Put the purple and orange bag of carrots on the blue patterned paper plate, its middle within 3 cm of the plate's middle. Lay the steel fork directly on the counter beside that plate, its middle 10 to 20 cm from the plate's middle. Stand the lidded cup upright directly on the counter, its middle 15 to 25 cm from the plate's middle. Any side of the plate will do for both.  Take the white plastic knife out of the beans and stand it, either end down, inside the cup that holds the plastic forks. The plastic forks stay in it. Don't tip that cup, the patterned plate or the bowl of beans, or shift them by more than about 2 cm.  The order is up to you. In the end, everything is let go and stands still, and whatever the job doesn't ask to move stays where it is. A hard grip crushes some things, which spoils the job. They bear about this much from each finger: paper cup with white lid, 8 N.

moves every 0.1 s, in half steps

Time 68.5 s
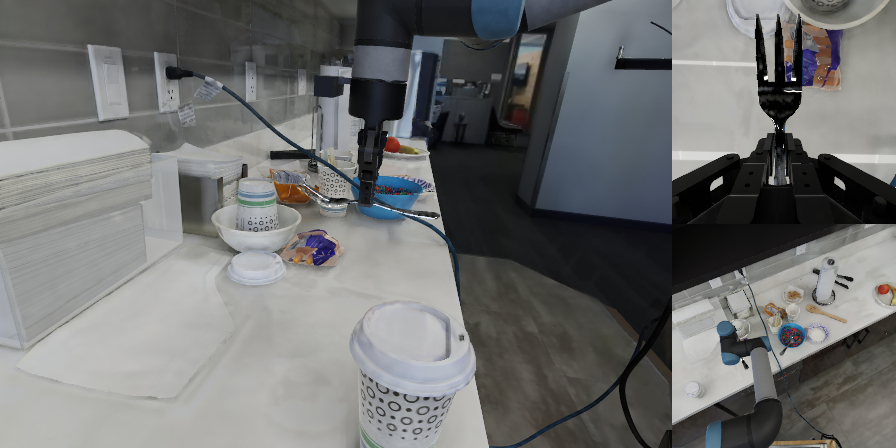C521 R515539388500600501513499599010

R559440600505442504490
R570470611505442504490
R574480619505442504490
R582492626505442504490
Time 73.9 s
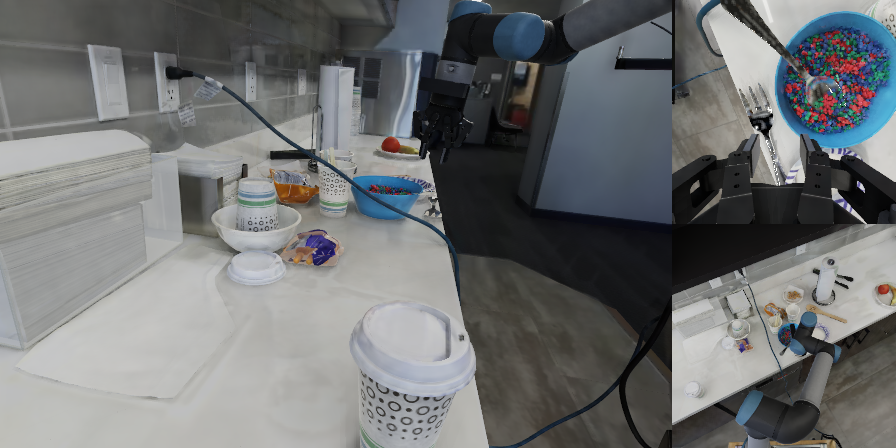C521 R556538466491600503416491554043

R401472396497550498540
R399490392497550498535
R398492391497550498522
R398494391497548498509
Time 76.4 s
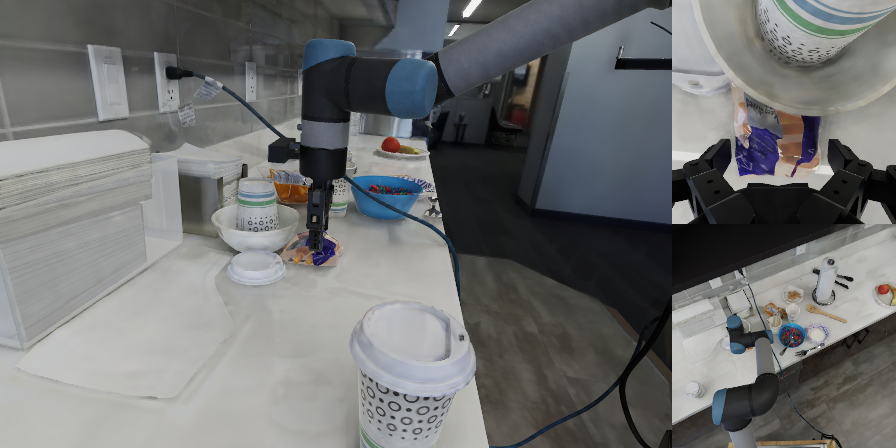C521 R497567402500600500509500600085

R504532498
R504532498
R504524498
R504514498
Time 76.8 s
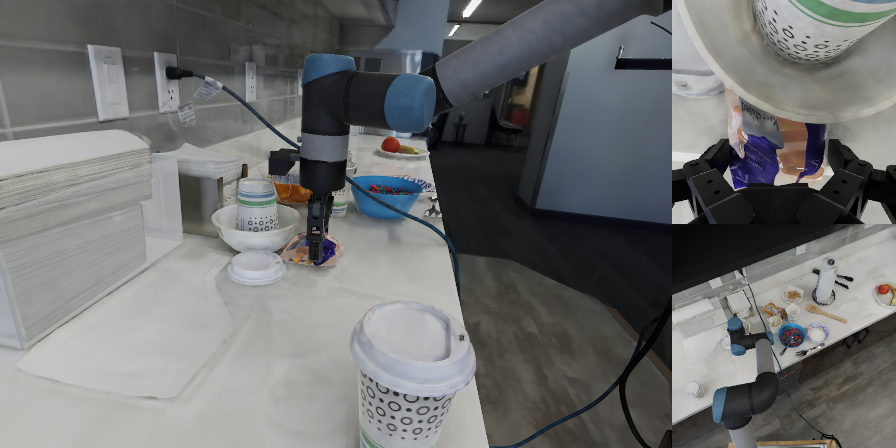C521 R497571402500600500509500600085

R503506500500498500460
R503504500500498500460
R503504500500500500460
R504502498500500500460
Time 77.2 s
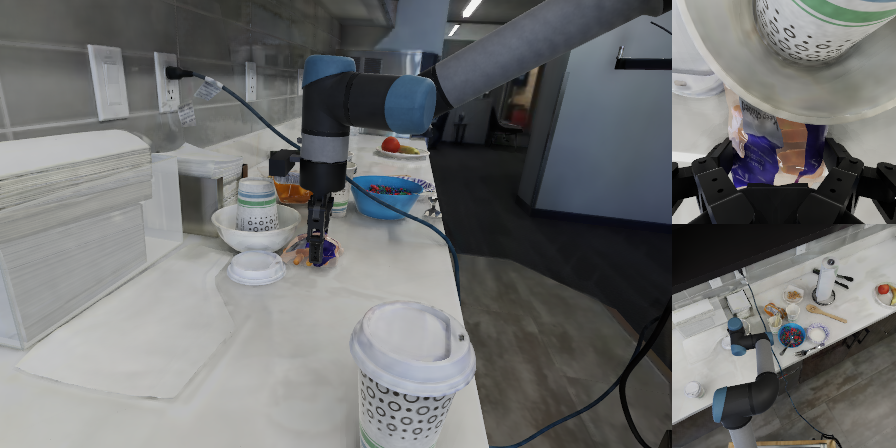C521 R497571402500600500508500600076

R504502498500500500460
R503500500500500500460
hold
R521494493
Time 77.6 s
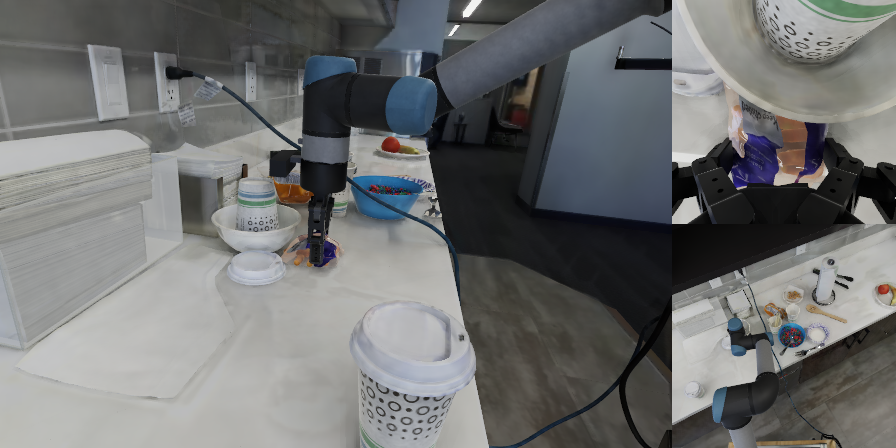C521 R498571401500600500509500600076

R538486487
R554468484
R551452487
R540418498
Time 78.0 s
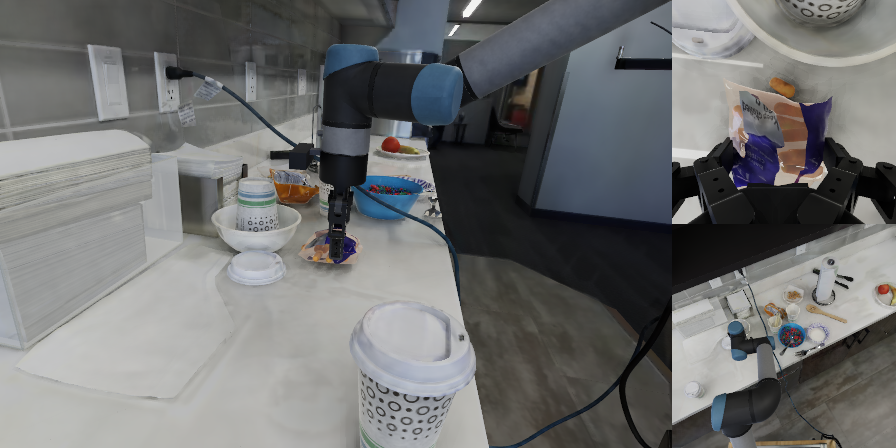C521 R506566398501600500508500600075

R531394506
R521368532
R516358548
R522370581
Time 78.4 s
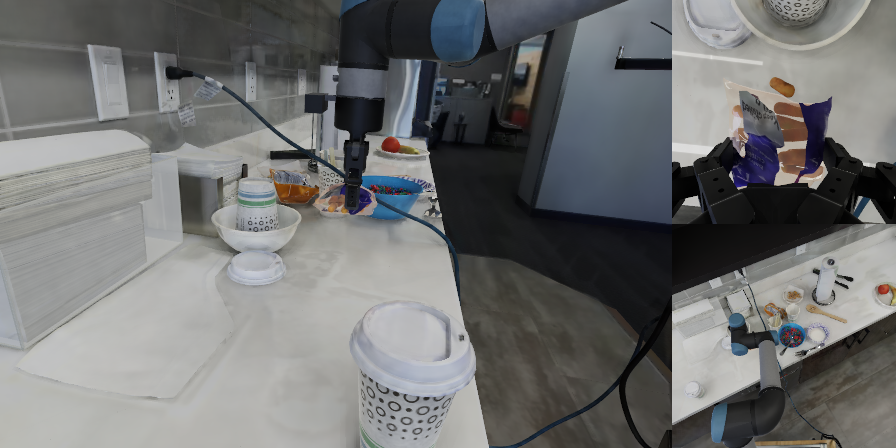C521 R510544404501600499508500600075

R533388600
R549426625
R554450635
R561478640
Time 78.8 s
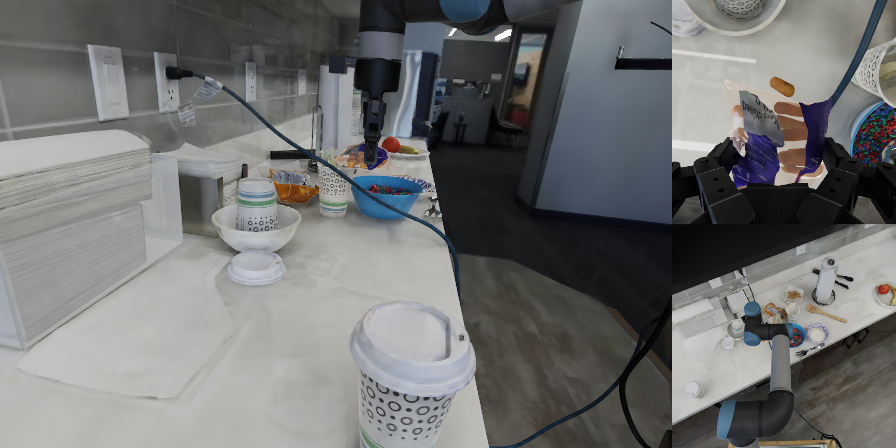C521 R519533425501600499508500600074

R561484640
R562492641
R564494642500502500490
R564496642
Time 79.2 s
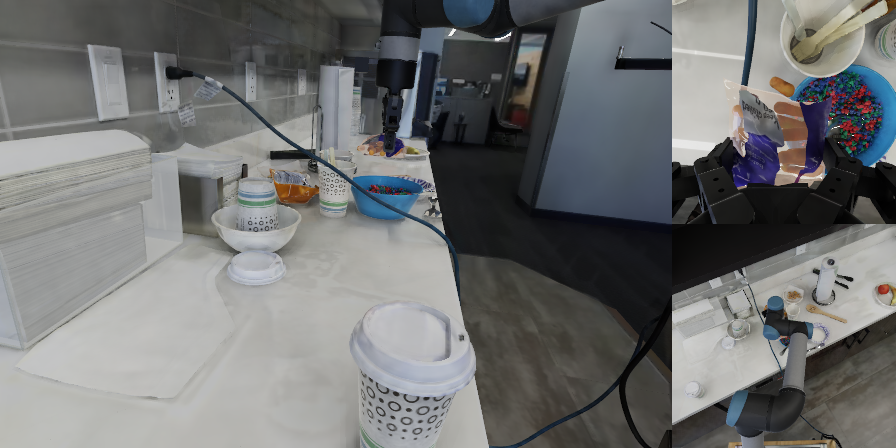C521 R530532450501600499509501600074

R562496641
R562496641
R564496642
R565502640
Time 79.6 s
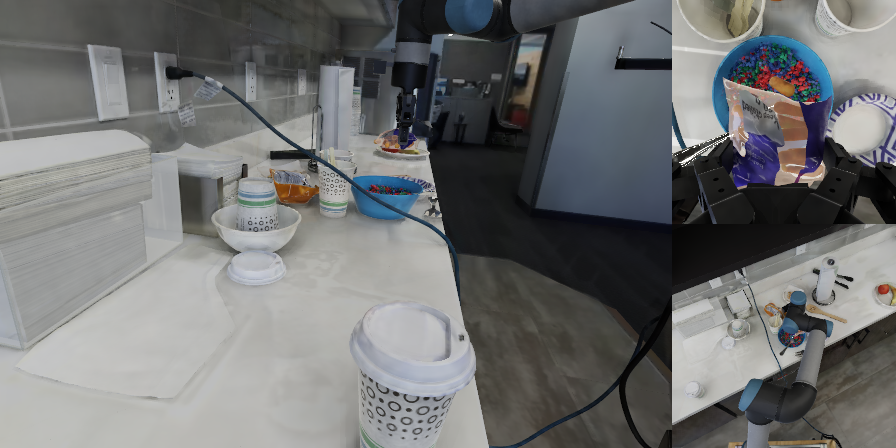C521 R541532475501600499509501600074

R565510640
R564534632
R560552627502502501490
R552568599
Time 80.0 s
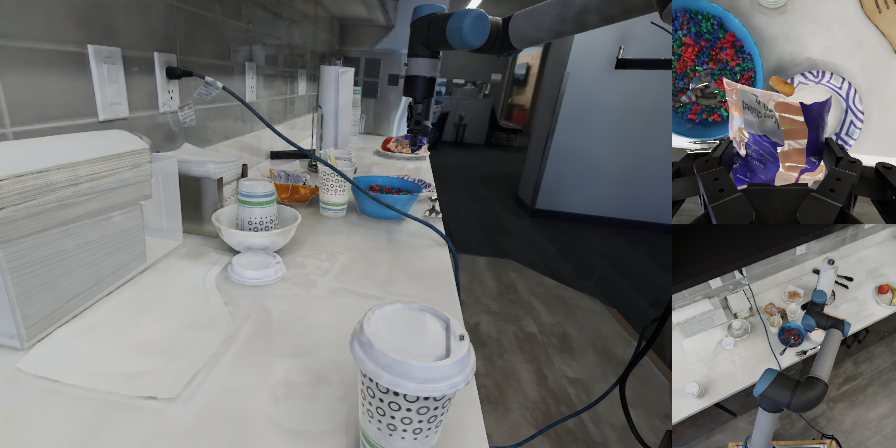C521 R552539497500600499510501600074

R541568581
R526556551
R519542538
R511520519
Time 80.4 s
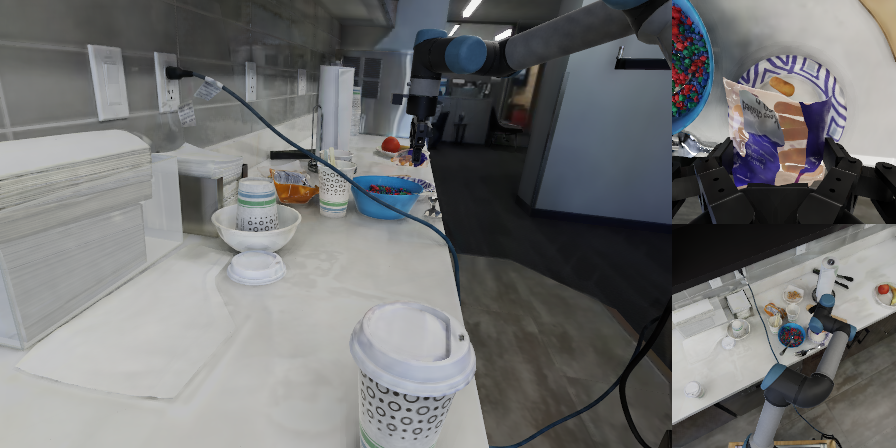C521 R557548506500600500510500599074

R507506511
R503498505
R502498504
R502498504
R502498504
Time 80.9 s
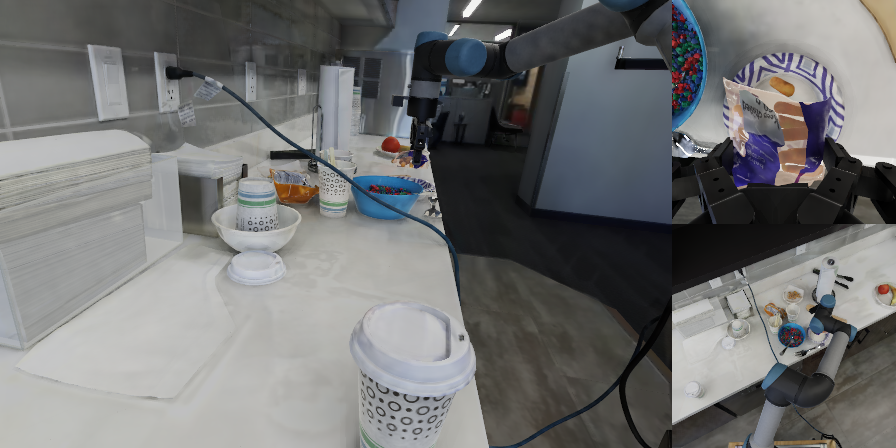C521 R557549507500600500510500599074

hold
hold
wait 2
R498516503
R495534506
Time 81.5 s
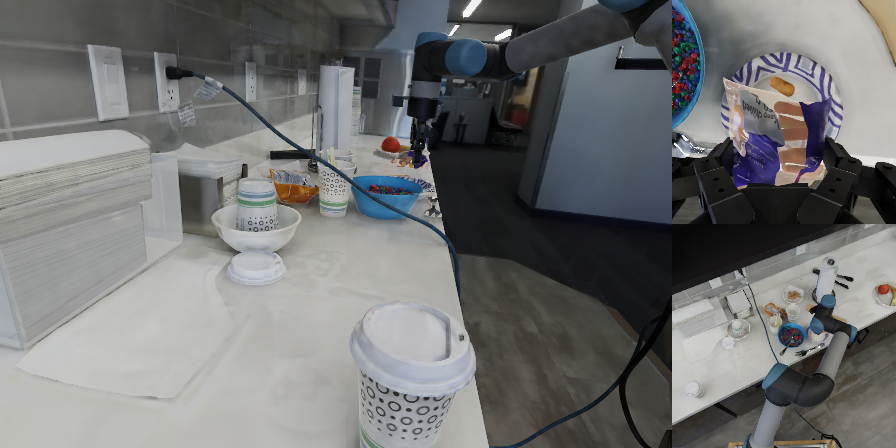C521 R557550507500600500510500599074

R495558506
R495570503
R498566499
R500552497
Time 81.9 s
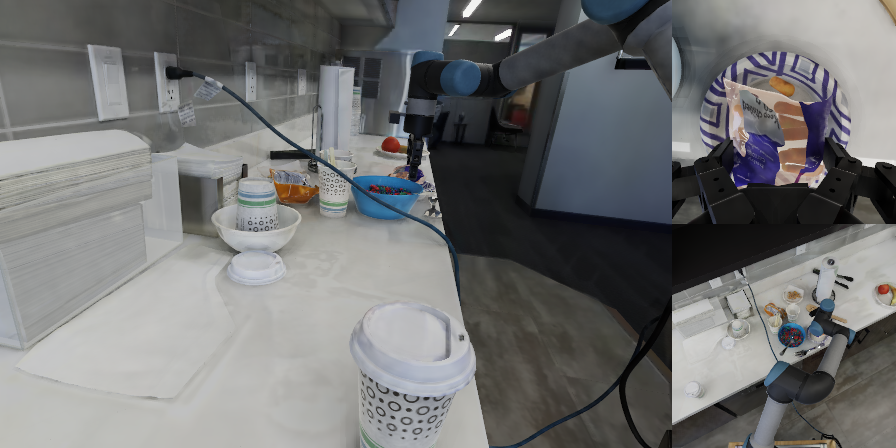C521 R556560509500600500510500599074

R499538494
R498534496
R499524494
R499516494
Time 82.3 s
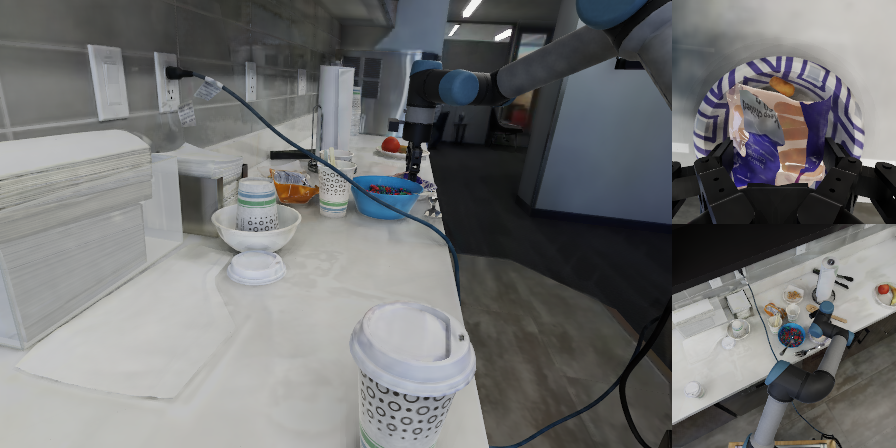C521 R556565509500600501510499599074

R499508494498500499514
R499506494498500499511
R499504494498500499511
R498502496498500499507
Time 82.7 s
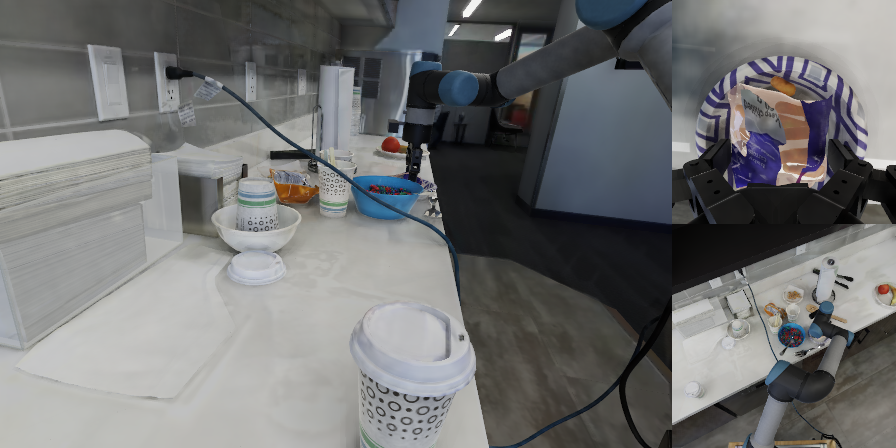C521 R556565508500600500510500599085

R500502497
hold
hold
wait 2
R500478500
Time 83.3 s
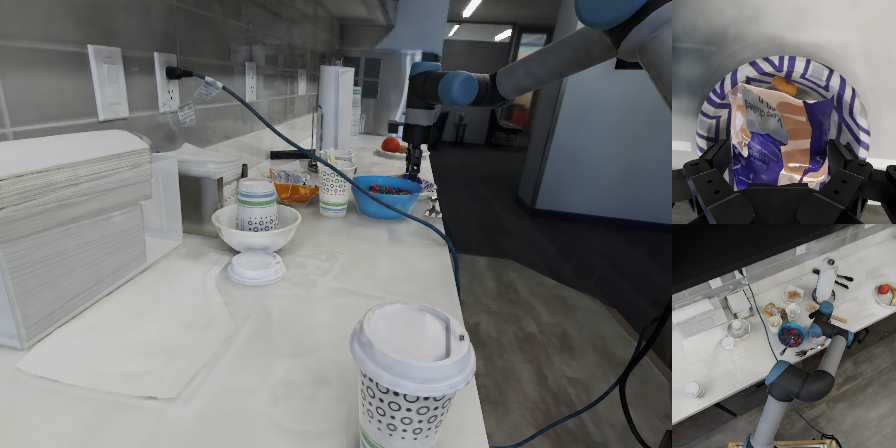C521 R556565508501600499510501599085

R500456500
R497422488499500504500
R496400476501498508500
R492384445499496517500
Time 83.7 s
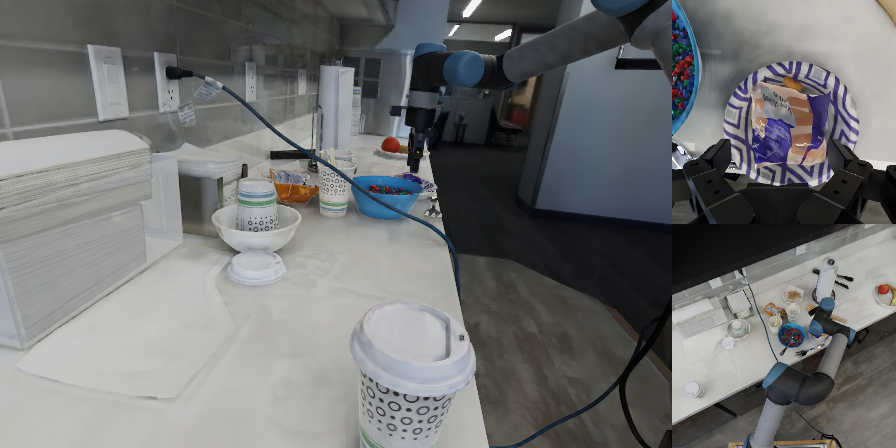C521 R556553505498600499510501600085

R491382421500494523500
R490402390499494527500
R490422374499494527500
R489454362498494529500
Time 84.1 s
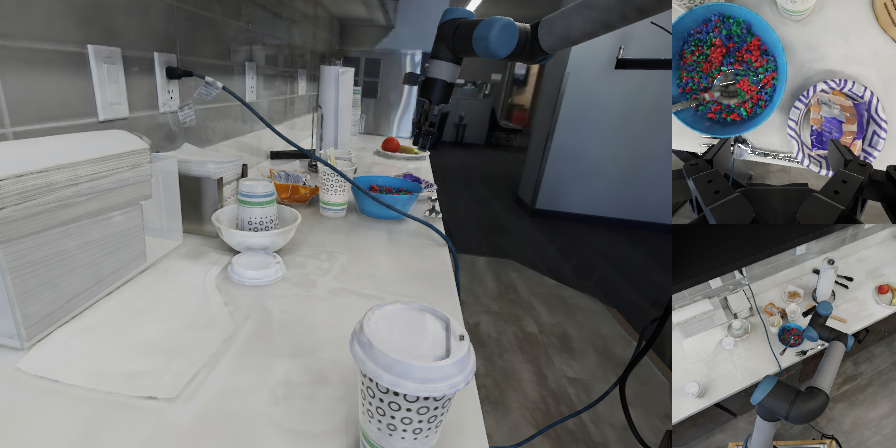C521 R554537485482598497505504600085

R489470356498492529500
R488484353499492530500
R487486352499494527500
R487488352499494527500
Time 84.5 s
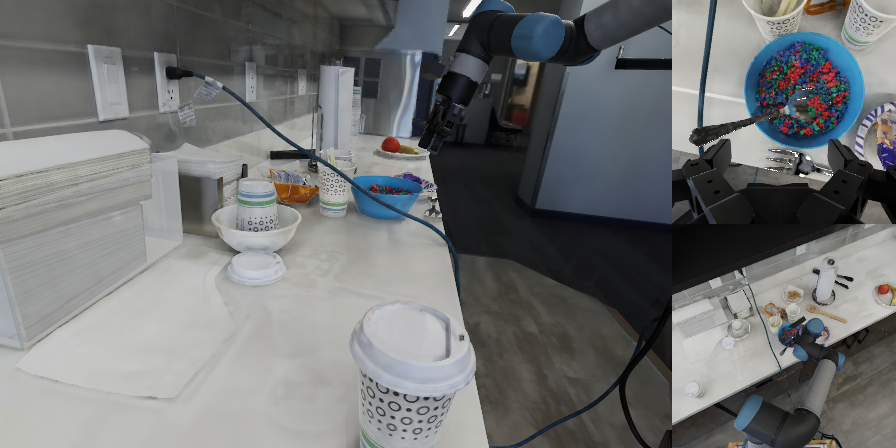C521 R551534458465593494500506600085

R488488350499494527500
R488490350499492527500
R487490352499494527500
R487490352499494527500
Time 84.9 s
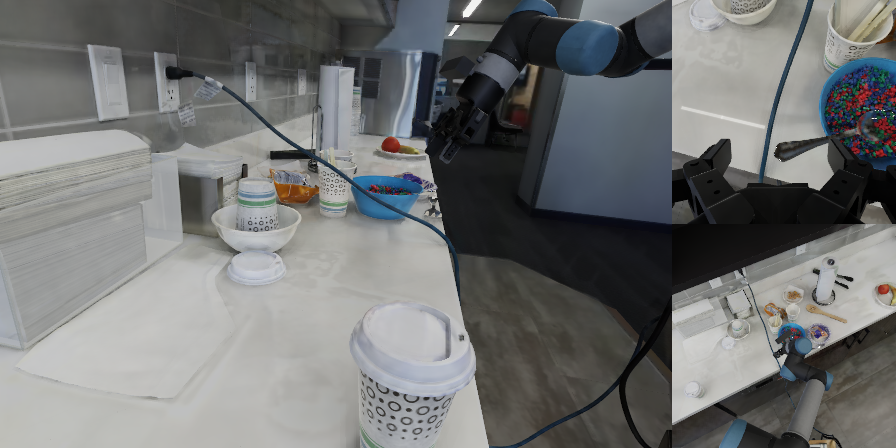C521 R549533432450586492495507600085

R488488350499494527500
R488490350497492526500
R487492349497492526500
R485496351499494527500
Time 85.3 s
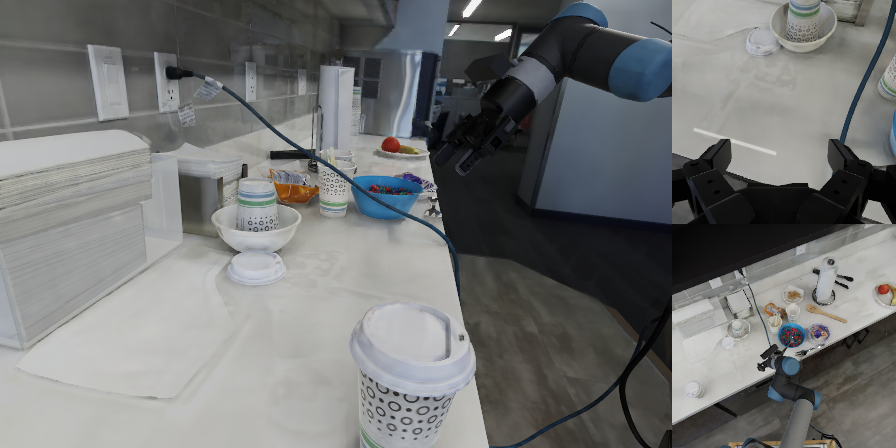C521 R547532404437577488489507599085

R487500349499494527500
R485506351499494527500
R485512351497492526500
R484518352498494529500
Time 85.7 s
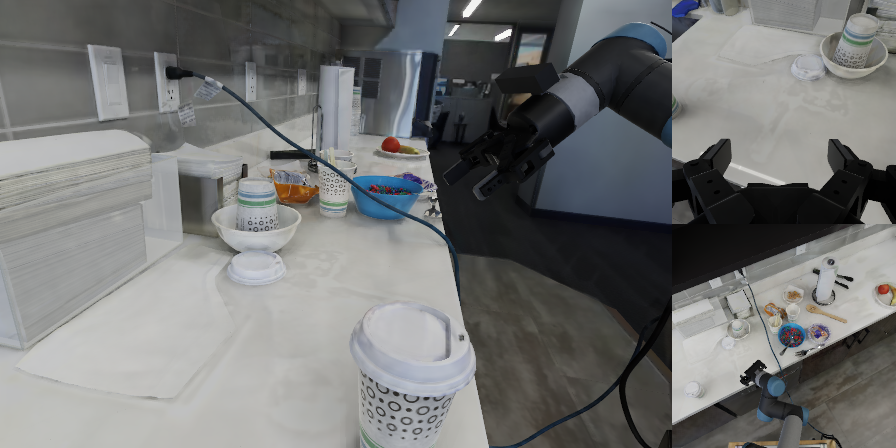C521 R544534378426565484484506599085

R483524354498494529500
R482532355498494529500
R482536355497492526500
R483544357496492525500
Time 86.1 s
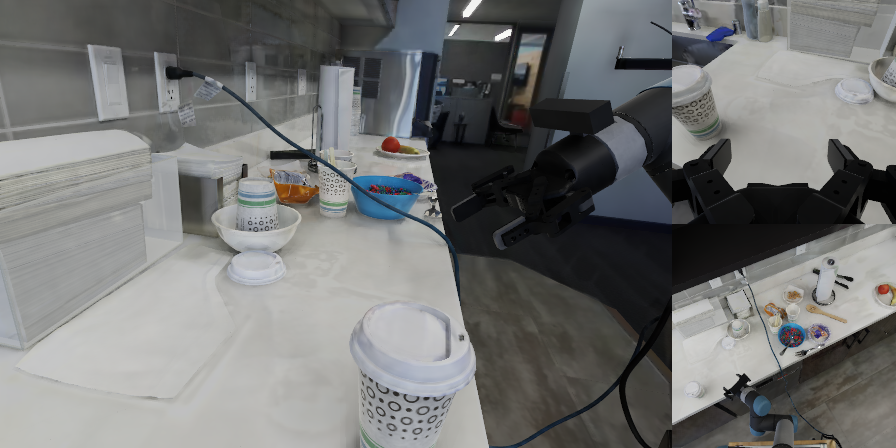C521 R540539351416551480479504598085

R482548358496492525500
R481554363497494526500
R480554364497494526500
R481548383497494523500
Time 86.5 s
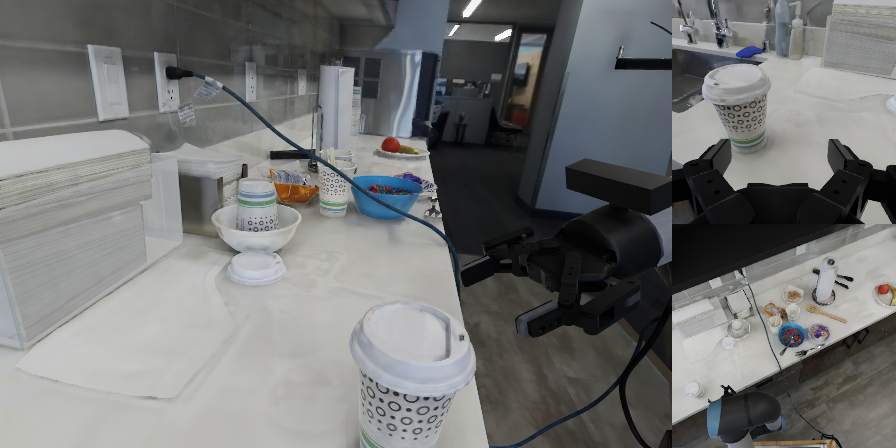C521 R537549327410536476475502597085

R484540398498494519500
R489526430499496514500
R491518450500498510500
R495508478
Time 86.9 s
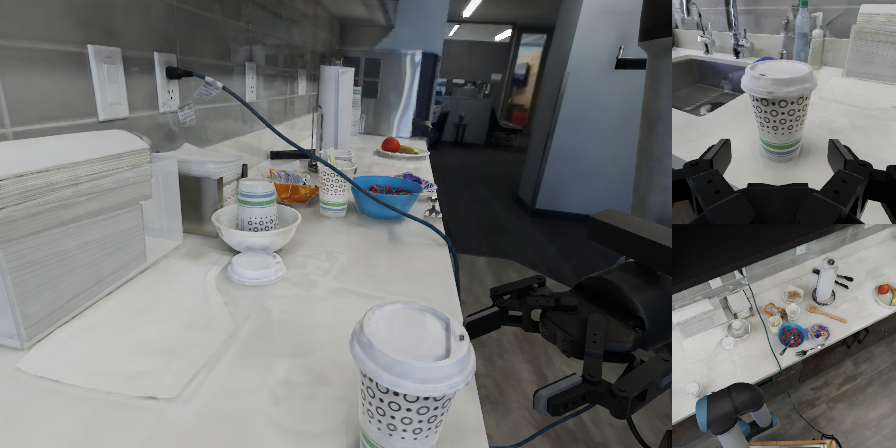C521 R535554314408528474473500596085

R497504490
hold
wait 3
R481504498
R464510497500500503500
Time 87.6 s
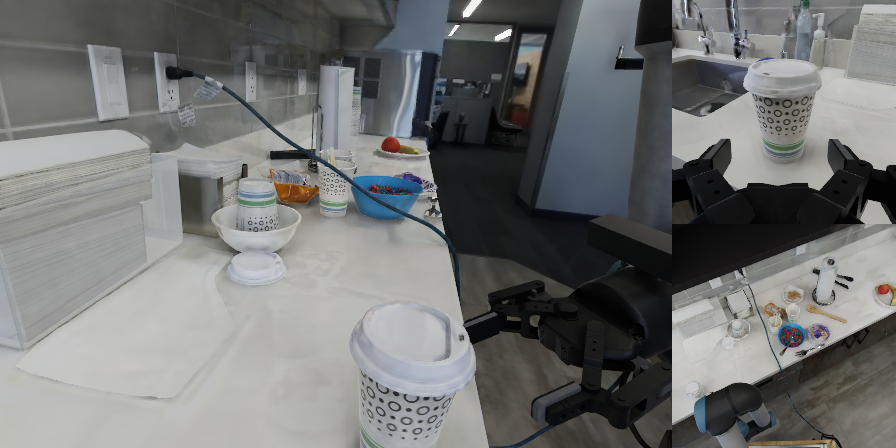C521 R533554313408528474472500596085

R443516491
R436518488498500503500
R434514484
R441512484
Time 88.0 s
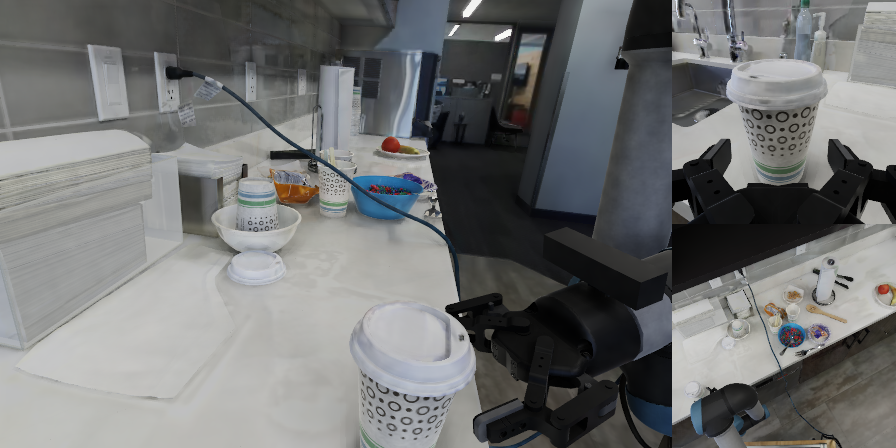C521 R522557311407526473472501596085

R453508486
R463504489
R469502491
R472500490
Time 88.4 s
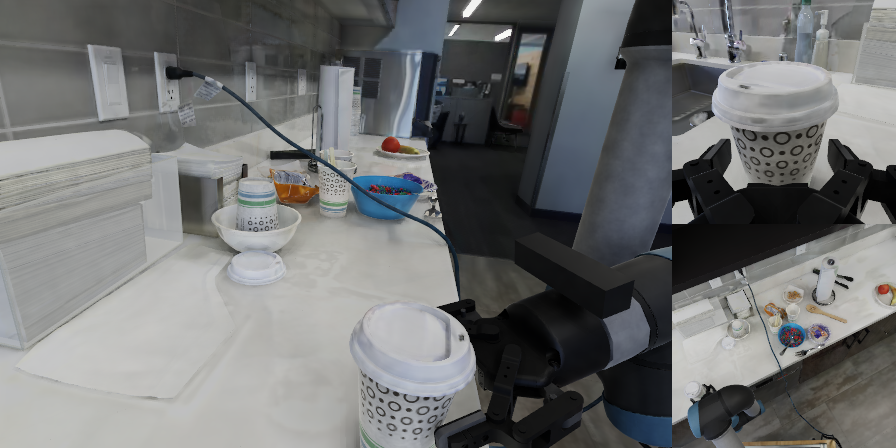C521 R515558309407526473472501596085

R482500494
R492500497
R500500500500500500492
R500500500500500500492
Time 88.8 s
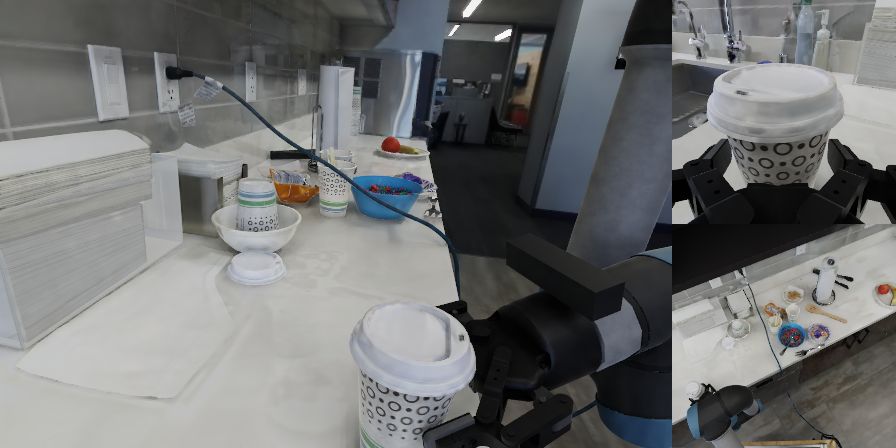C521 R514558309407526473472501596085

R500500500500500500492
hold
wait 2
R500486500
R500472500
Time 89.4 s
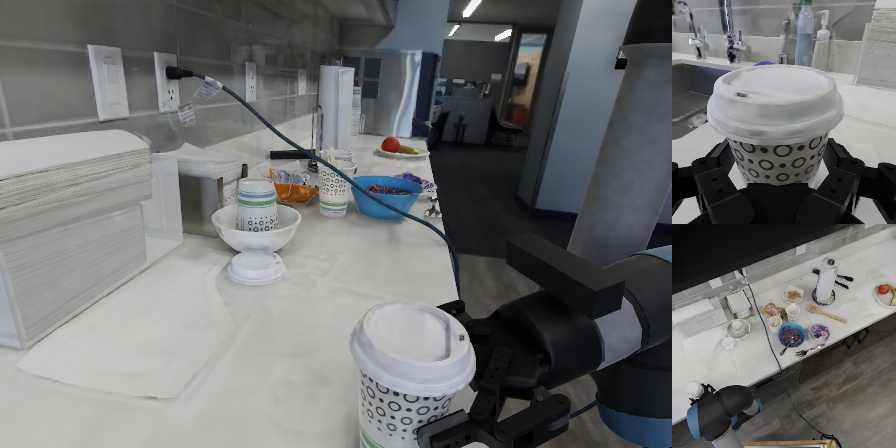C521 R513557309407526473472501596077

R500460500
R500458500
R500456500
R502454501
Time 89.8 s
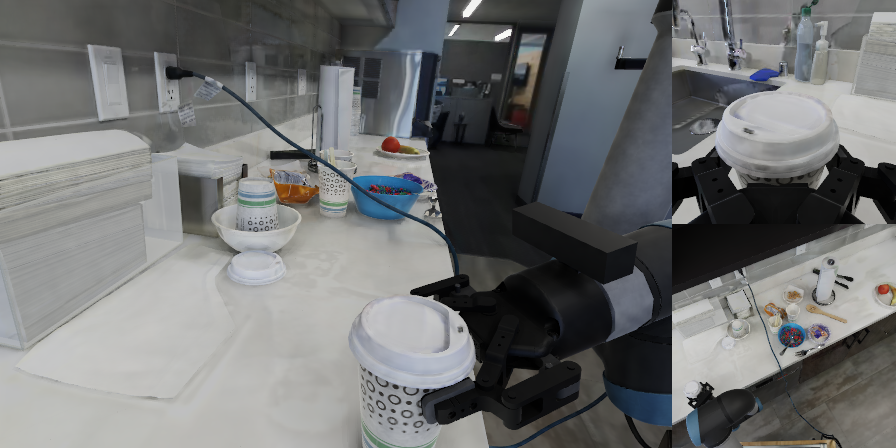C521 R513550309407526473472501596077

R503444500
R503436500
R502444501
R502458501
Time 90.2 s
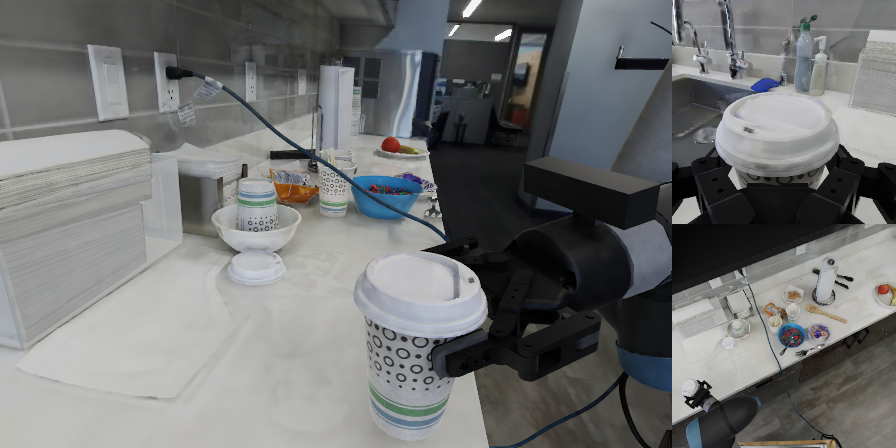C521 R513540309407526473472501596077

R502478501
R502488501
hold
hold
R506490518500502500500
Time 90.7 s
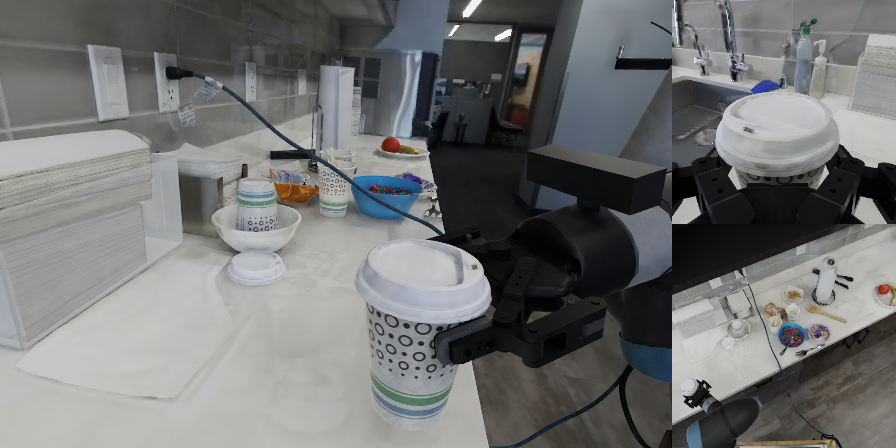C521 R513538309407526473472501596077

R508482535500504500500
R514470562500508500500
R518462578502512501500
R524450605502514501500
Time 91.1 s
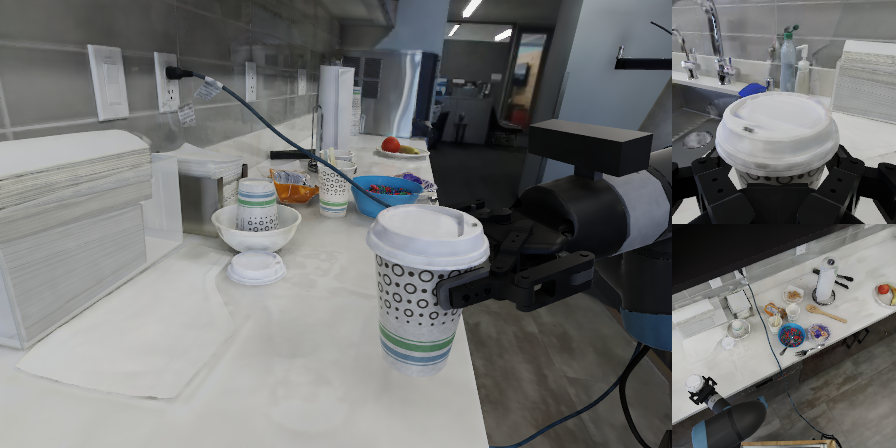C521 R516533320406526478478500597077

R527442618500516500500
R530440633500518500500
R532442637500518500500
R532450643502518501500
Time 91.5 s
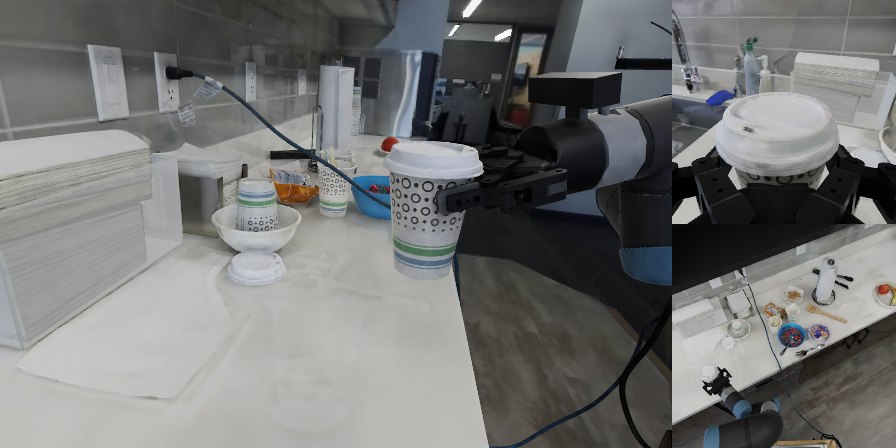C521 R521522344404526489488500599077

R534456644500518500500
R534466644500520500500
R534472647500520500500
R536482648502518501500
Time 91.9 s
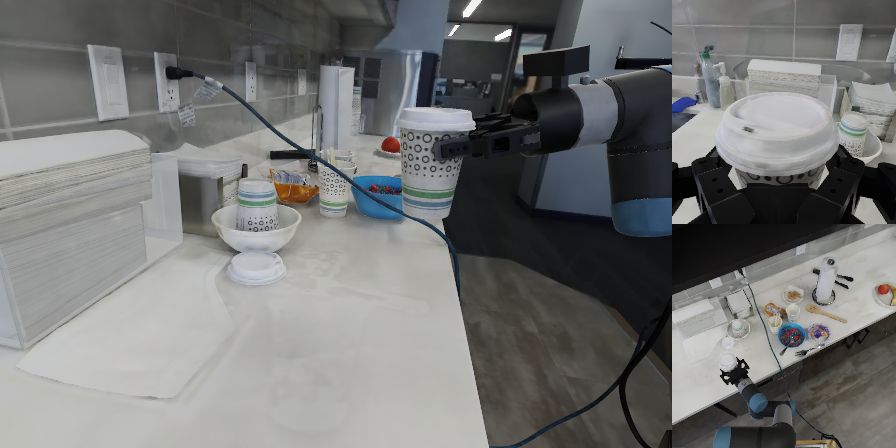C521 R527516366403526499499500600077

R536486651502518501500
R536494651500518500500
R535496650500518500500
R535500650500518500500
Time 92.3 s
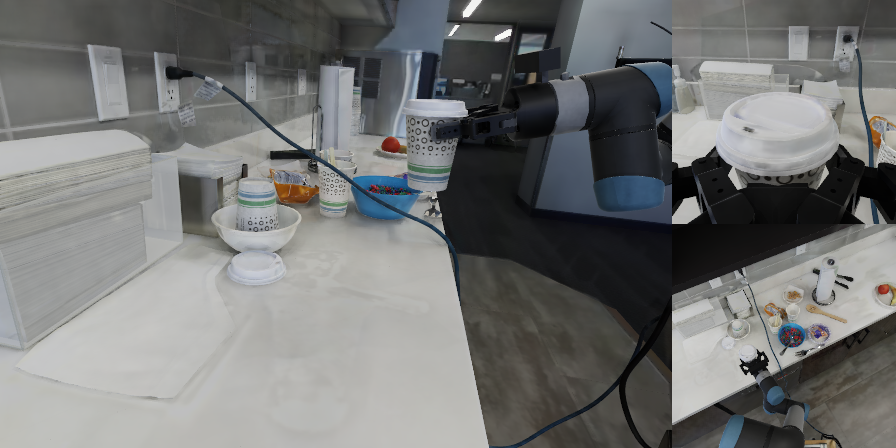C521 R534515397404526511512500599077

R535500650500518500500
R535500653500518500500
R535500653500518500500
R535500653502518501500
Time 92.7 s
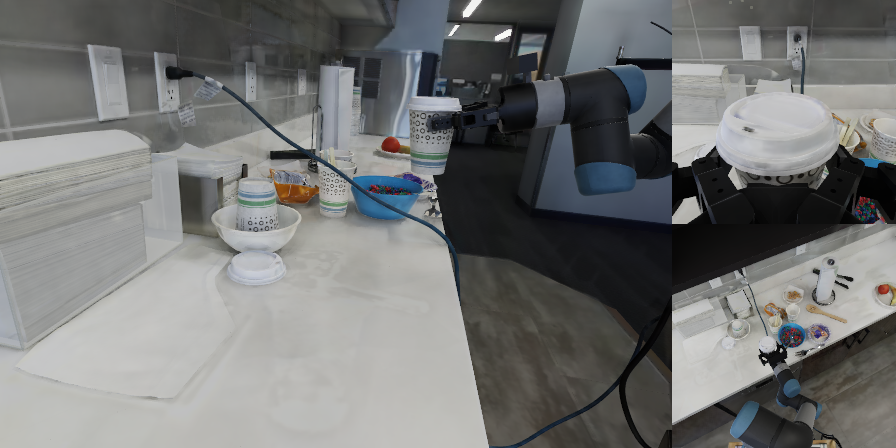C521 R540515424406526522523500597077

R535500653500518500500
R535500653500518500500
R535500653500518500500
R535502653502518501500
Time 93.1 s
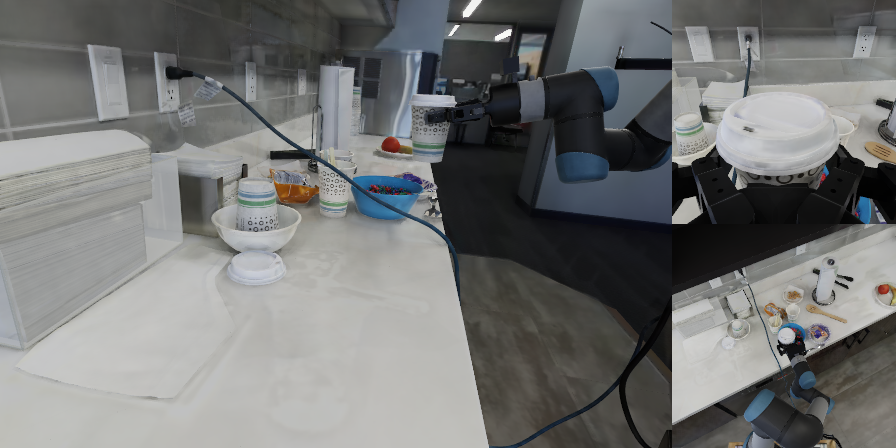C521 R547515451409525532534500594077

R535502653500518500500
R535502653500520500500
R538502652500520500500
R538502652500520500500
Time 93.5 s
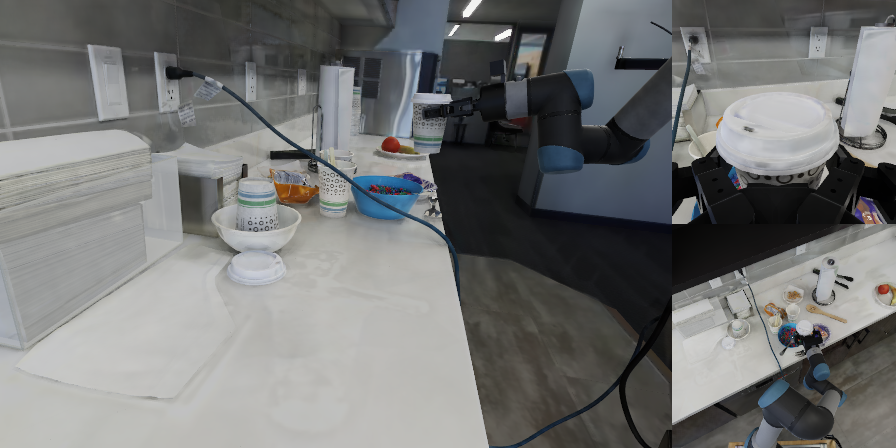C521 R553515478413525543545500590077

R538502652500518500500
R537504654500518500500
R537506654500518500500
R538514652499520502500
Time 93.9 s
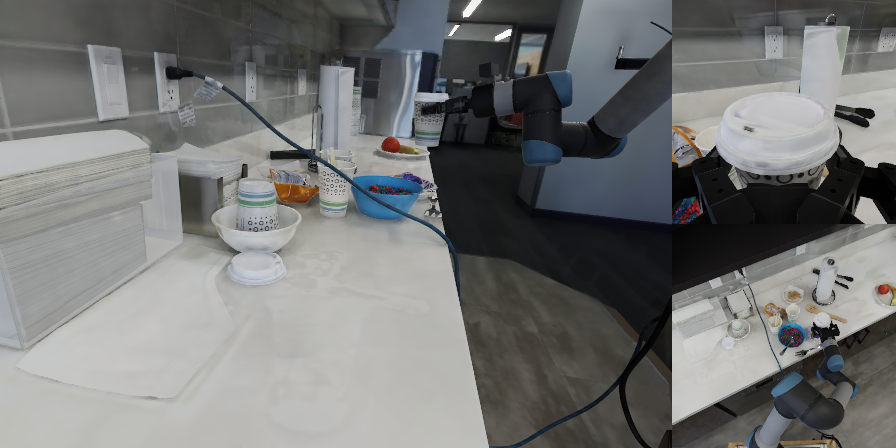C521 R559515505419525553554500584077

R537522649499522502500
R537542647500522500500
R535556643500520500500
R534578628500518500500
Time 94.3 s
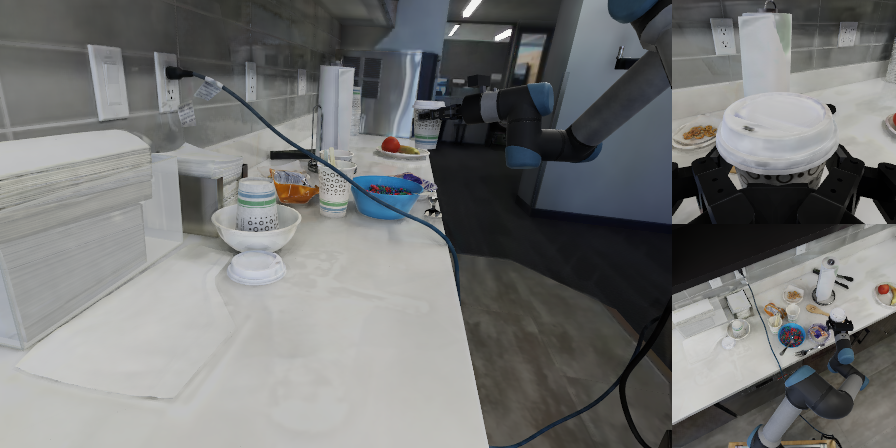C521 R565522531426525563565500576077

R531592619499518502500
R527598595500516500500
R522594581500514500500
R514584547500508500500
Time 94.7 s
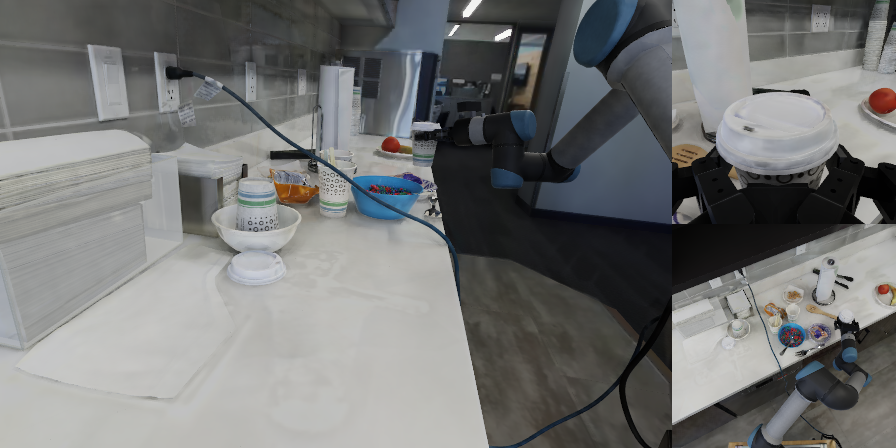C521 R569537546431525569571500571077

R509578527
R505560509
R505546507
R503534502
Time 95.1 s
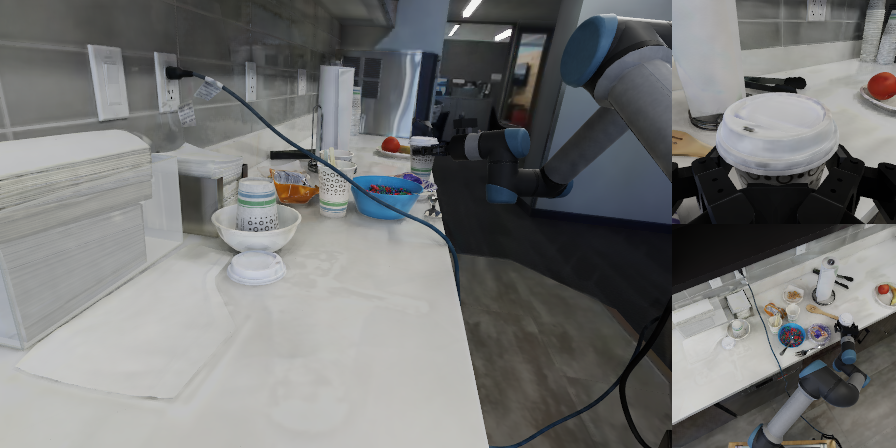C521 R570549549432525570572501570077

R503534502
R503532502
R502530504
R503520502
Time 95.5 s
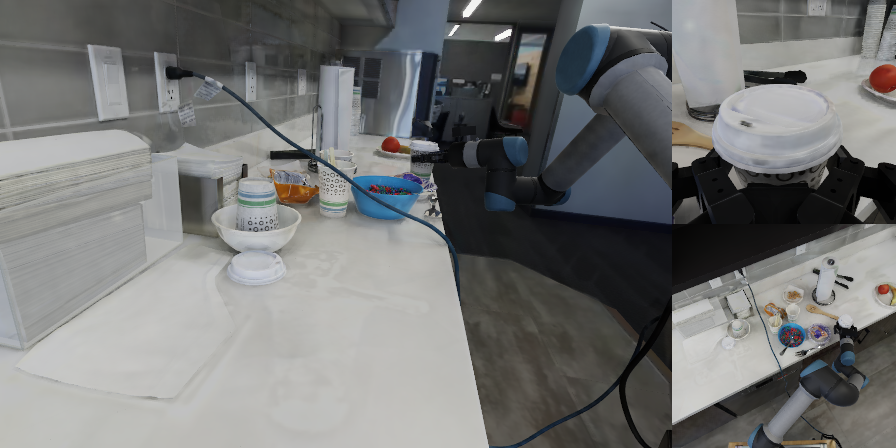C521 R570554549432525570572501570077

R503510502
R503502502
R503504502
R503504502
hold
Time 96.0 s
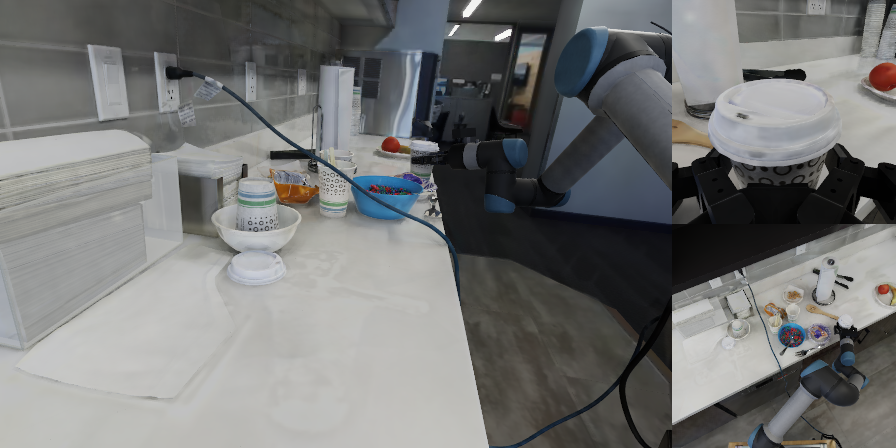C521 R570555550433525570572501569077

hold
hold
R501506498500500500509
R502512497500500500509
R506514492500500500508
